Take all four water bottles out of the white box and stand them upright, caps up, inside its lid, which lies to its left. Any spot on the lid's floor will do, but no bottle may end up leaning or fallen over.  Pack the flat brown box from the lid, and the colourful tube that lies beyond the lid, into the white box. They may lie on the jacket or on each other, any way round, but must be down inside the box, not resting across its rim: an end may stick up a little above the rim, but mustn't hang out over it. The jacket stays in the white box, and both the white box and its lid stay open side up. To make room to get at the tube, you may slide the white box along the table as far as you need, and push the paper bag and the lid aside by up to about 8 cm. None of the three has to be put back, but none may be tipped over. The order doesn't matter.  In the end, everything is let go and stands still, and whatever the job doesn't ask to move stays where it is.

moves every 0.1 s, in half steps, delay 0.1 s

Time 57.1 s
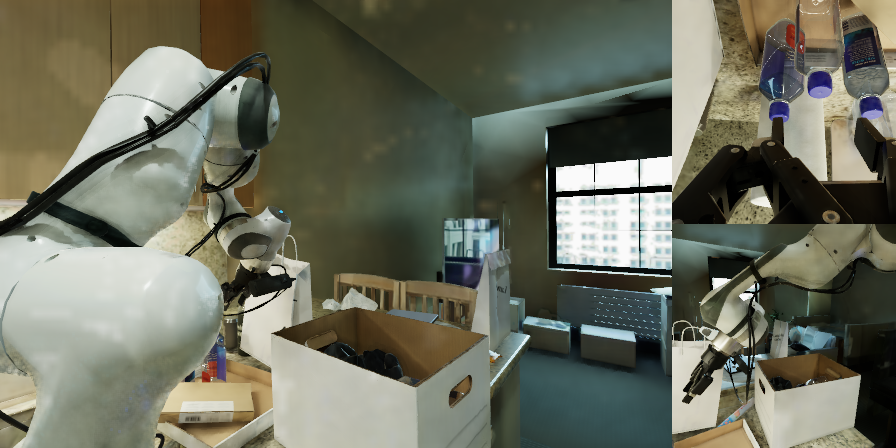C500 R426562504453579539442505419055e456456376

R551486433477498483500
R556486431476498480500
R568484426473498477500
R551488438477498483500
R552486436478500481500
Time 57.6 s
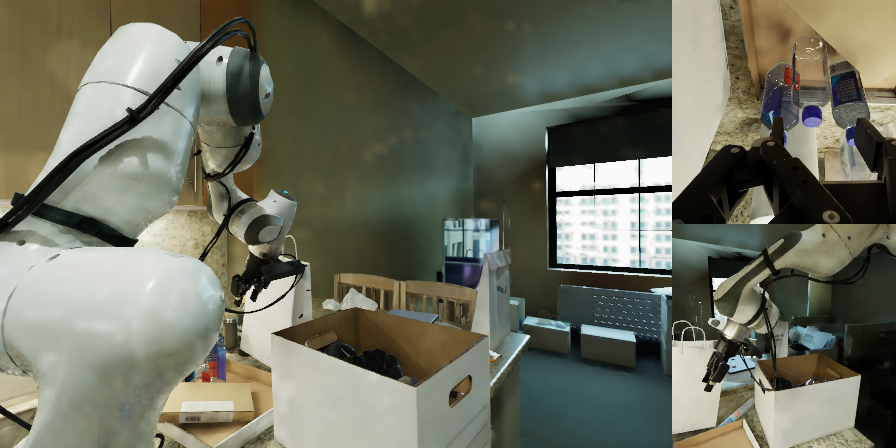C500 R438557496462587531444505417055e455451369

R557486434479500479500
R567486427476500476500
R550490439478500481500
R555488438478500481500
R561488436477500478500
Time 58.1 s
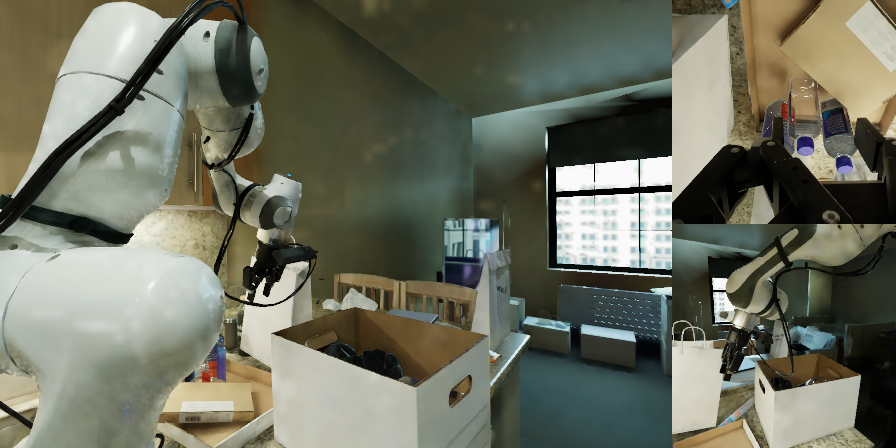C500 R449553488472593523446504416055e455447363

R572488430477500474500
R556492442479502479500
R556492440480500477500
R563494436477500474500
R577494430477500469500
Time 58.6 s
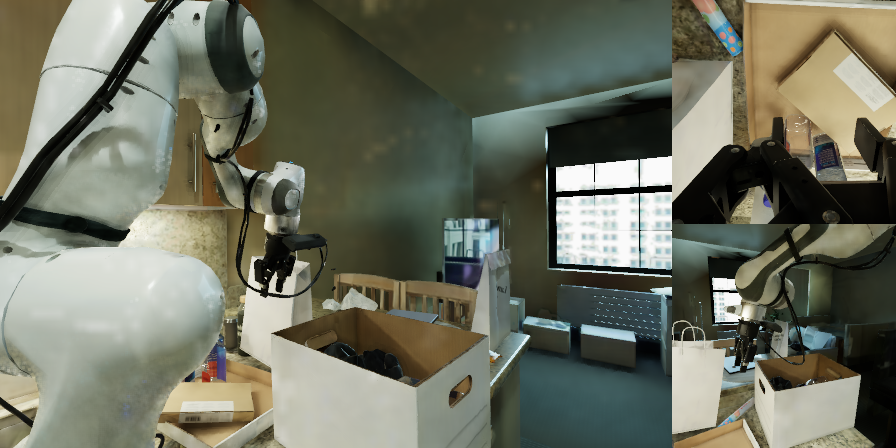C500 R461549480484598514448504414055e455445358

R559498444481502476500
R562500443480500473500
R568502439479498470500
R572504436478498468500
R579506433477498465500
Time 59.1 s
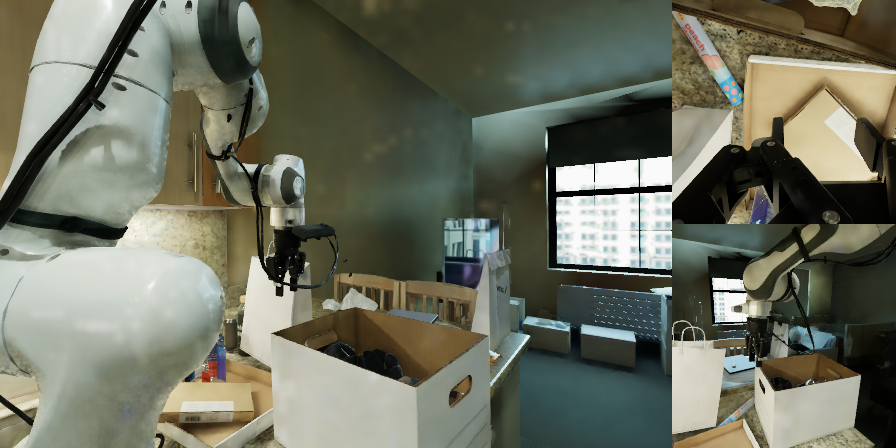C500 R473547472499600505452504412055e455444355

R583506430476498462500
R576508436478498466500
R576508436479498464500
R581510434478496461500
R575510438479498464500
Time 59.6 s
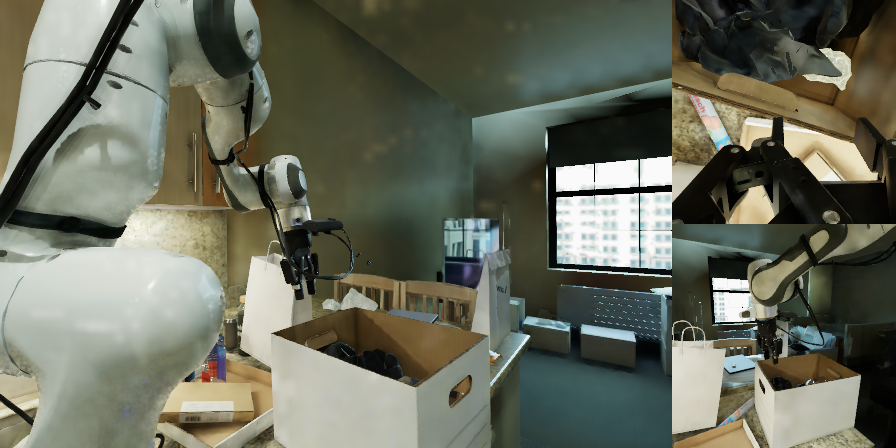C500 R487547462518598494457503410055e455443354

R573522442482498467500
R574534444484498468500
R579544444484498468500
R559536459488500474500
R554550470492500479500
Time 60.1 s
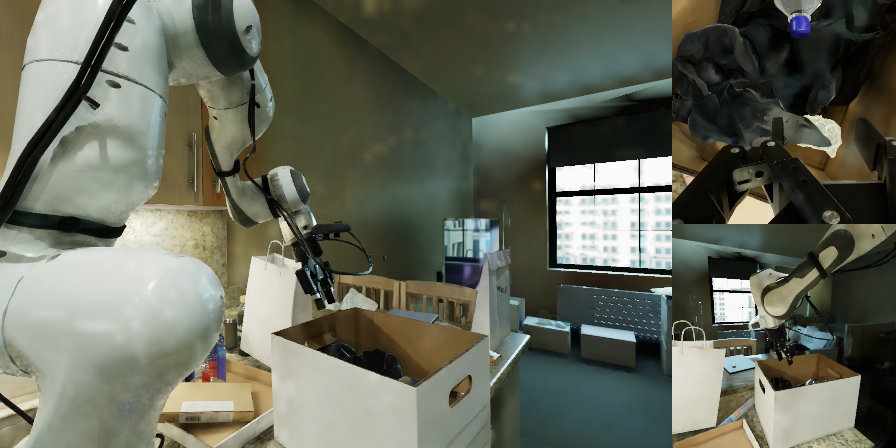C500 R500551453535592486461500408055e456443354

R553564481493500481500
R560580484496500480500
R551572490496500485500
R551576490498500486500
R555578490496500485500
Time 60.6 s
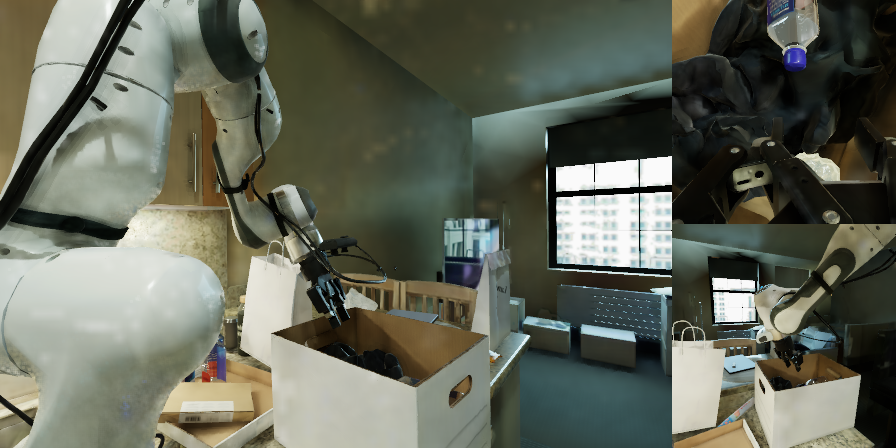C500 R508561448543589482463499407055e457444356

R558582489497500483500
R548570491498500486500
R542566495499500488500
R538558498499500488500
R537552497501500489500
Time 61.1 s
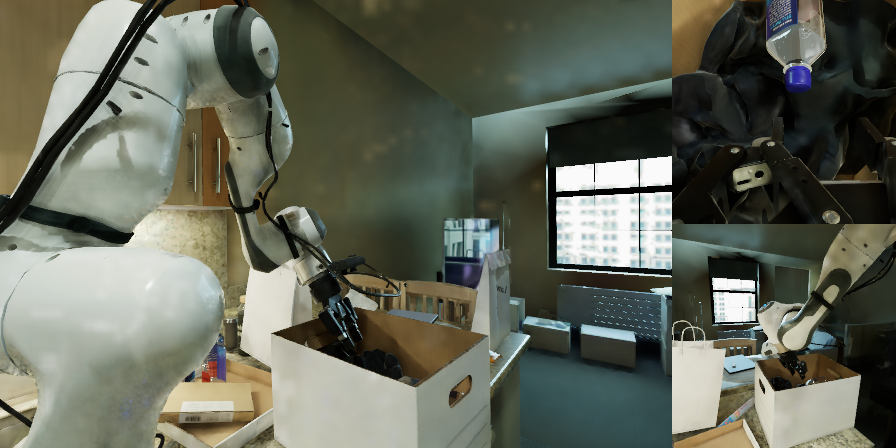C500 R516572445548585480464498407055e460447362

R534548498501500489500
R529544498500500491500
R524538500500500491500
R522534501502500492500
R521532503502500492500
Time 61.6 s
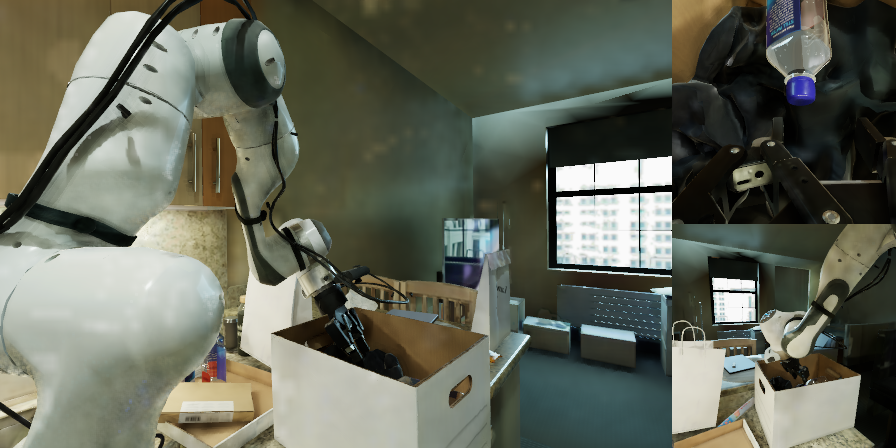C500 R520577443550584479464498407055e461450365

R523532502502500492500
R523532502502500492500
R519528502501500494500
R516524503503502495500
R513520506503502495500
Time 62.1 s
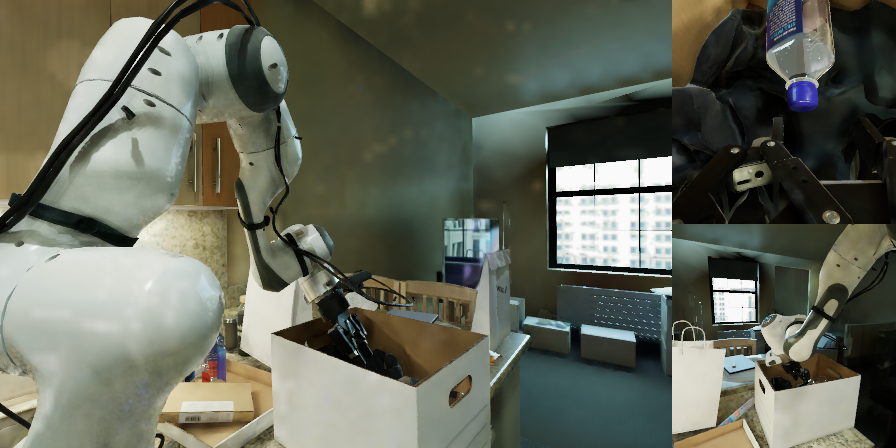C500 R521580443552583479465498407055e462451367

R513516506503502495500
R512516508503500495500
R512516508503500495500
R510514507
R506512505
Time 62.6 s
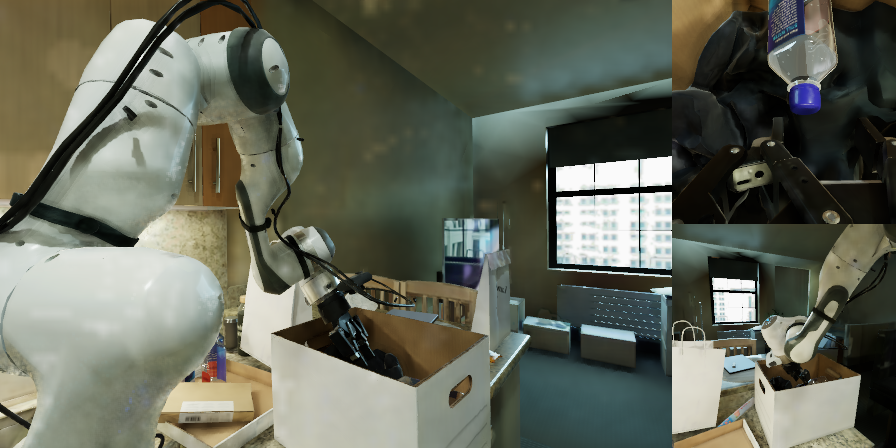C500 R522581443553582479464499407055e463451367

R502506505
R499500506
R498496504
R499496502
hold
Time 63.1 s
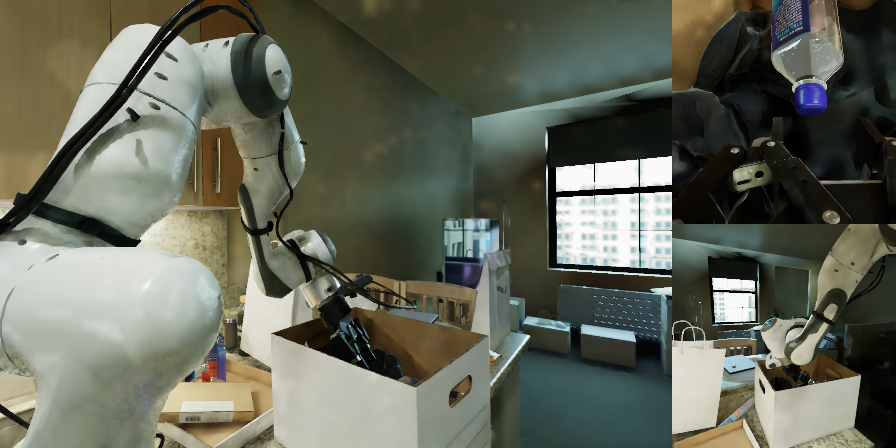C500 R523582444553582480464500407055e463452369

hold
R500498496
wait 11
R512516492
R524536487497498497500
R535552486
R539566487
R536566494
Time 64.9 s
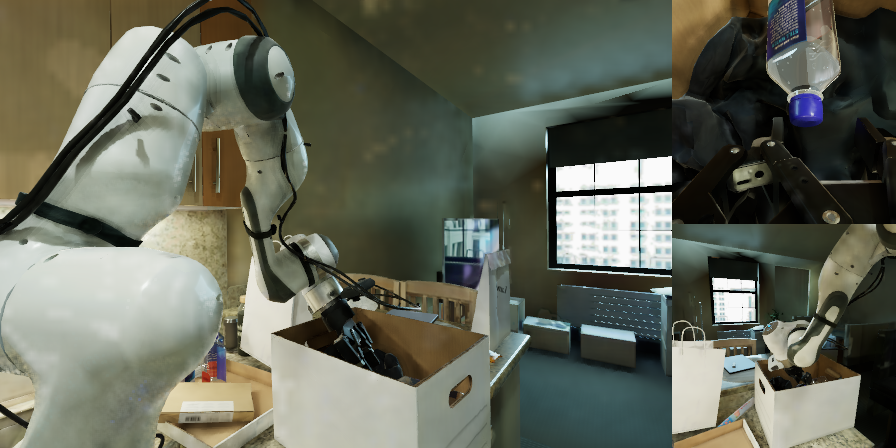C500 R526585441555581478465498406055e464453370

R532558502504500500500
R523540508504500500460
R515524516505500498460
R509514519507500499460
R507512519507500499460
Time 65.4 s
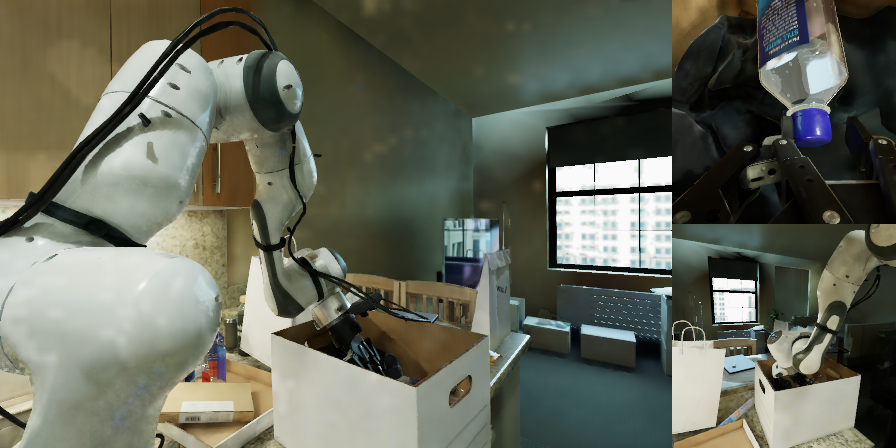C500 R530592438555580477465497406037e467456373

R506512516506500501467
R506512516504500500469
R507512514504500500469
R506510511503498499469
R503508508
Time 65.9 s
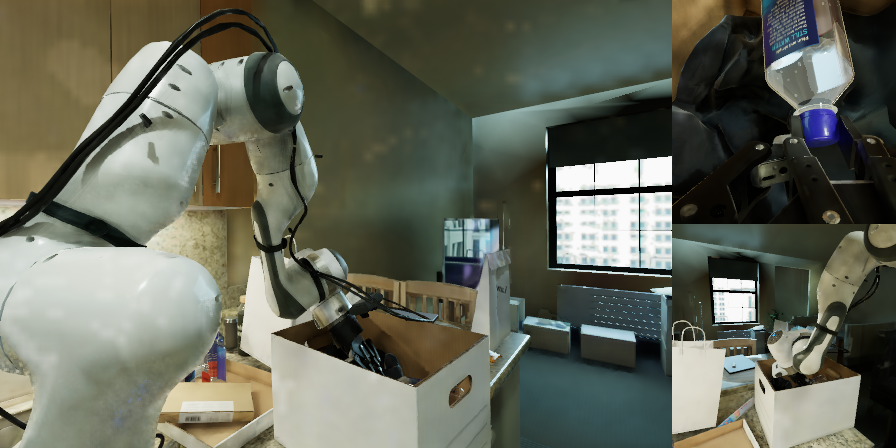C500 R530593440555580479465500406030e467456373

R502504505
R503502503
hold
R494464504505500513490
R486428507510500527490
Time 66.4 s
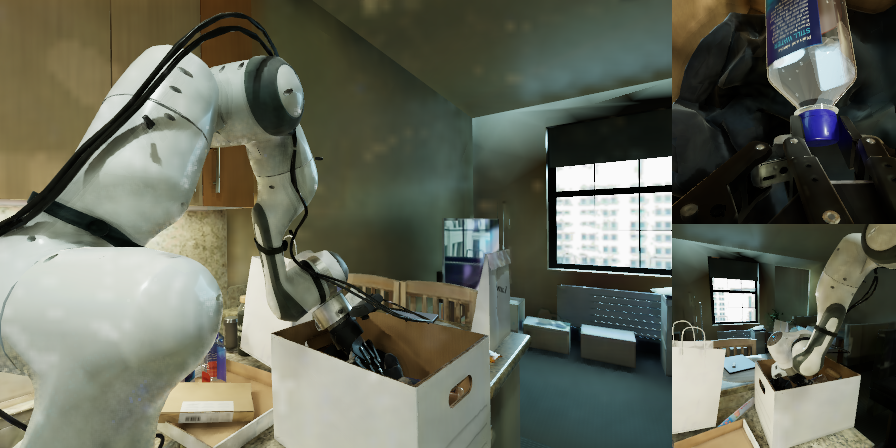C500 R530594440556580480465500406030e467456373

R468390507515500540490
R451358506516498547490
R430340498517496550490
R411338487517494550490
R423382471508494535490
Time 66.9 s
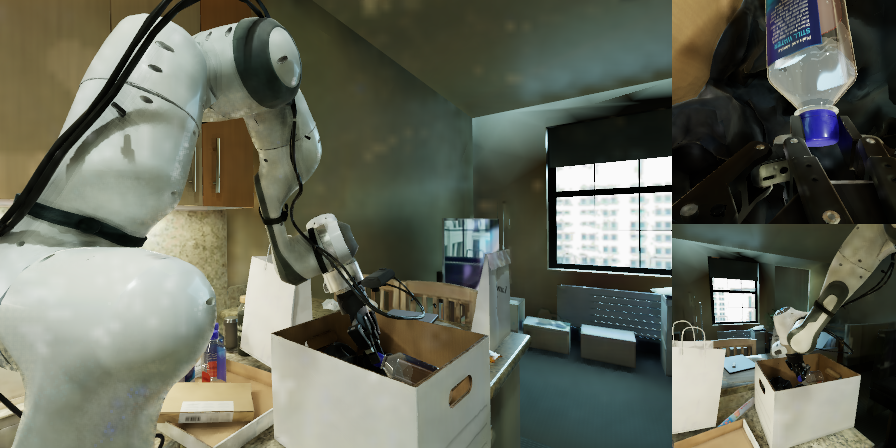C500 R527577447536593488463503407030e467450363

R418388464506494536490
R409388462506494540490
R401374467509494548490
R397356470510492549490
R419386471507492536490
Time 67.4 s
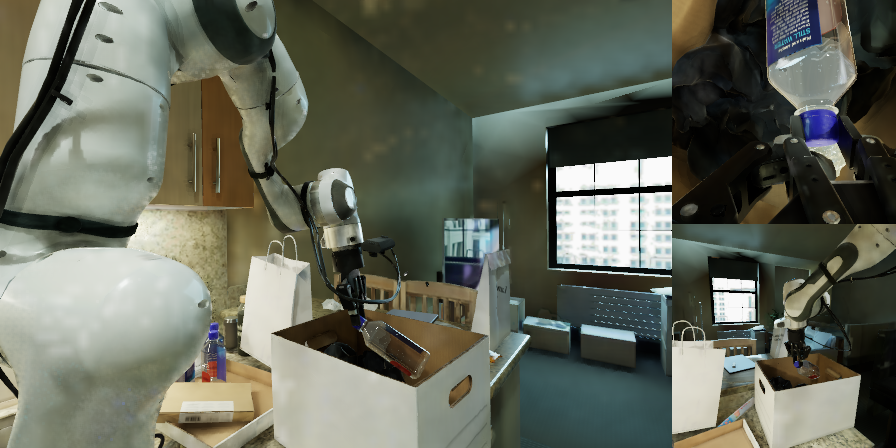C500 R516556447514599497462503408030e461442349

R416386476507492536490
R408384479509492542490
R395372484510490549490
R390358486514488551490
R378362487515482553490
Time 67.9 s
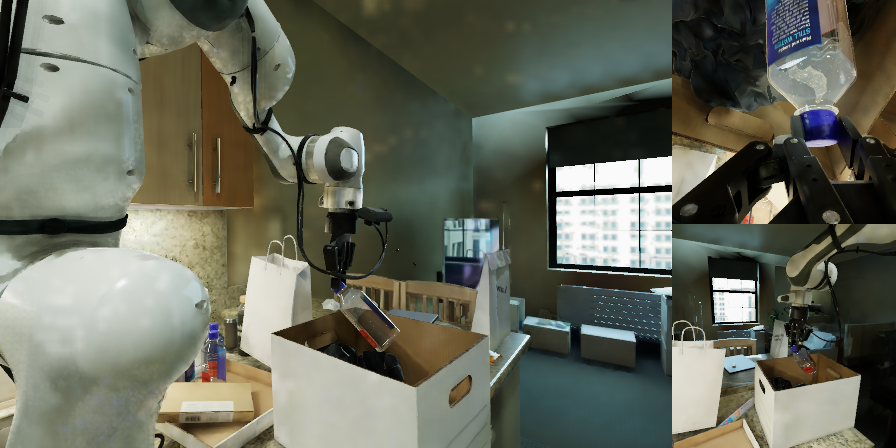C500 R504535447491599505461501408030e456439339

R366372489514478555490
R366400489512472550490
R367426491510470544490
R378446492508468539490
R375460493506466538490
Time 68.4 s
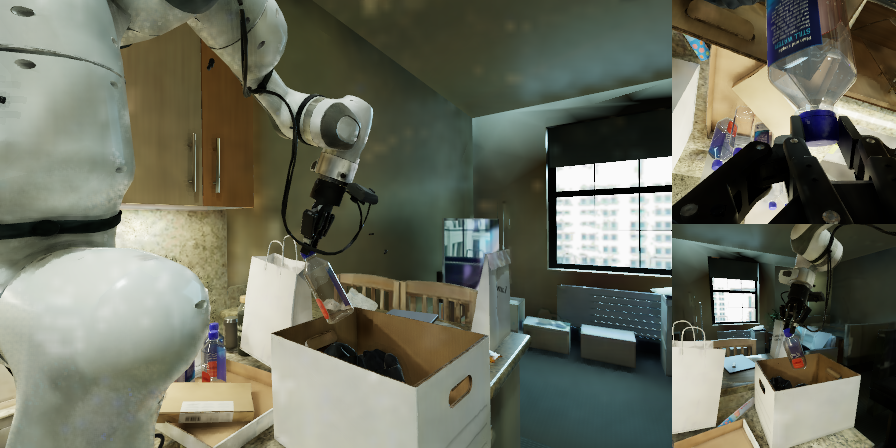C500 R486517448465593511469499405030e454438335

R374468492507464536490
R381472495506464534490
R380478497506462534490
R377480498506460536490
R386482498505462533490
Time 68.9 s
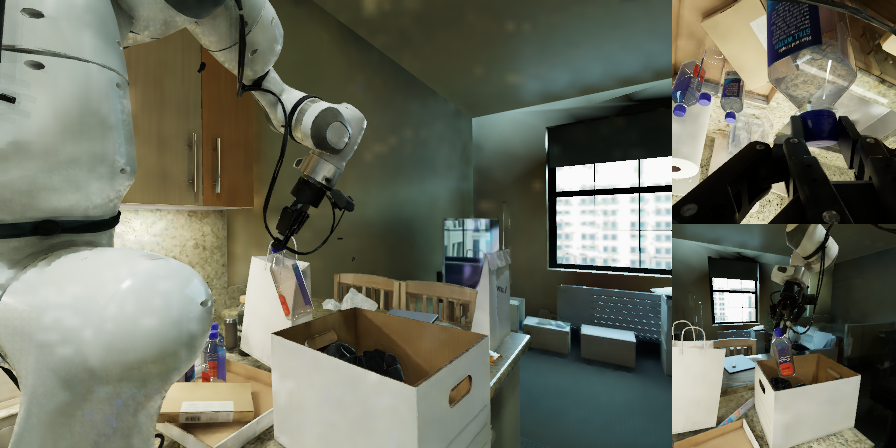C500 R468515448448585506485497401030e454438336

R386492498505458533490
R384500497505454533490
R402498497504458529490
R409514497503454526490
R411524496504450524490
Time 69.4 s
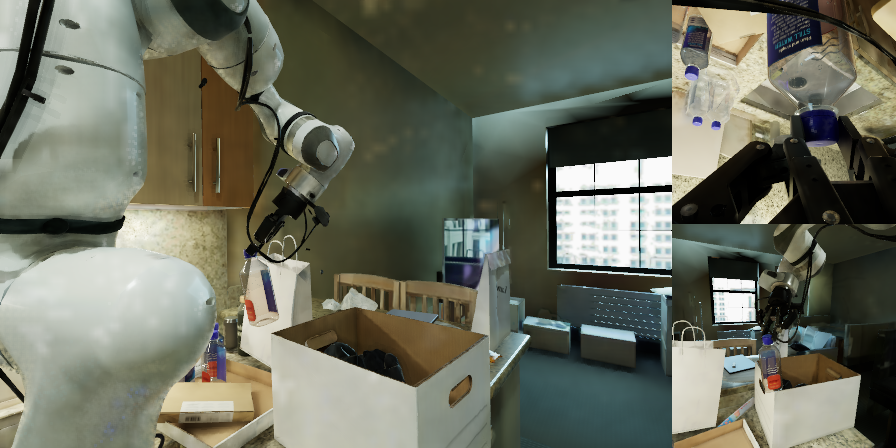C500 R453518449437578495505497400030e456440343

R426516494503458521490
R433528493502454519490
R441540490501450516490
R453530487500456513490
R453540487501452512490
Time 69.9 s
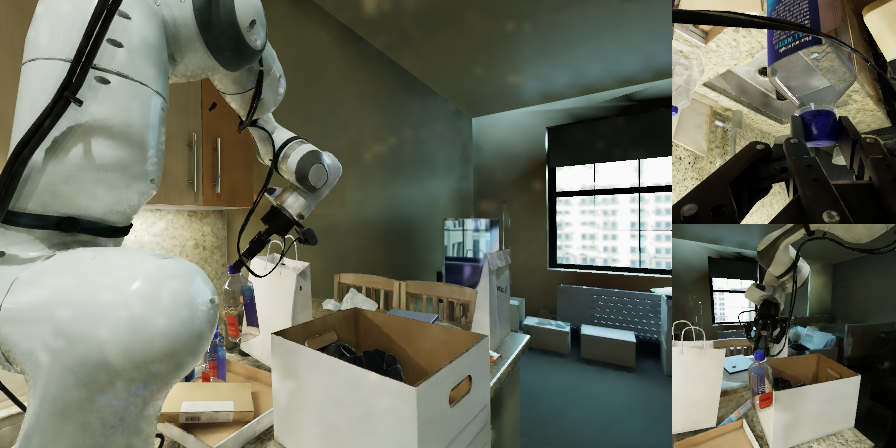C500 R444528450435574480527498404030e458443353

R453548487501448512490
R458534487501454512490
R456542486499452511490
R456548486499450511490
R460540486499454511490
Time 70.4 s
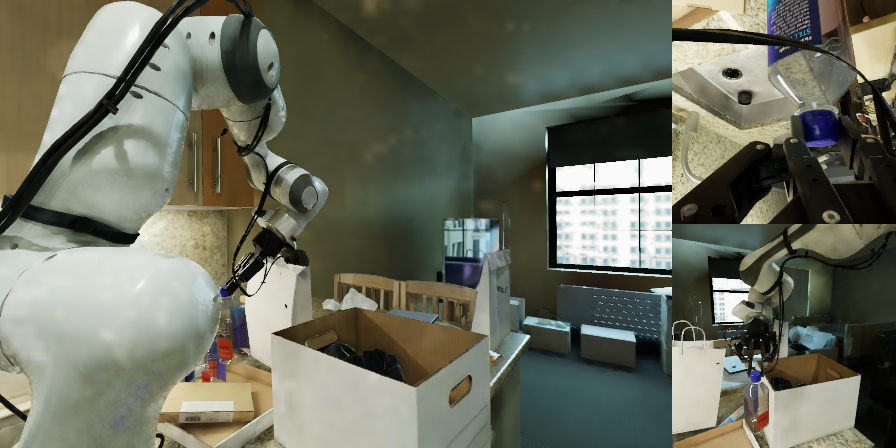C500 R439541450441573466548498412030e460448364

R462548487499460513490
R468554487499466513490
R472562489499470513490
R476568491499478511490
R478574496502484510490
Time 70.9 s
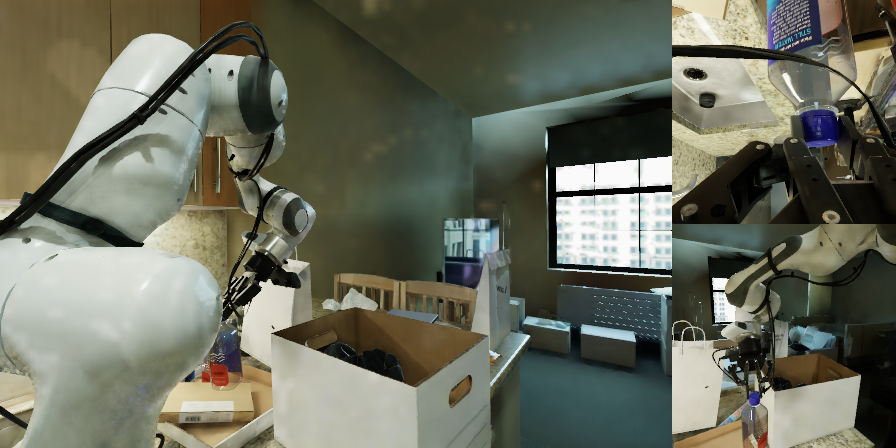C500 R436556449448572454563496422030e461455373

R478572494504486511490
R479572493504488511490
R480568491504490511490
R478560490502490510490
R477536487502492510490
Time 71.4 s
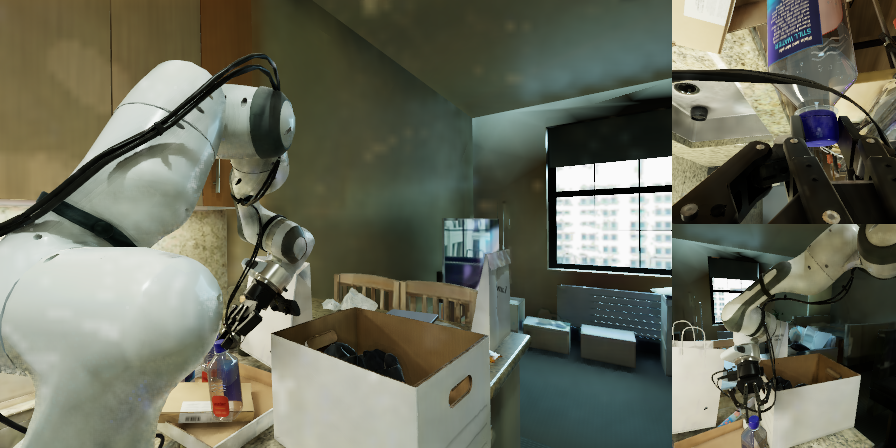C500 R436574450449572453565496424030e462462380

R476524489502492510490
R478514490505492509490
R478510490505492509490
R478508490505492509490e515504500
R477506487503490508490e516502499
